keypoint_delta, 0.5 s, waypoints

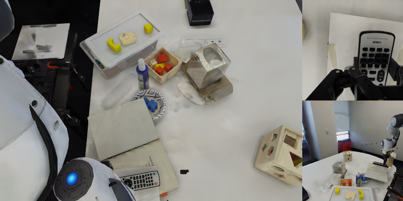R -129 693 28, 1 100 0, -22 0 98, 49. Camera 783, -1 90 44, 100 1 0

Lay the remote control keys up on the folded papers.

R498529496487500536505500457
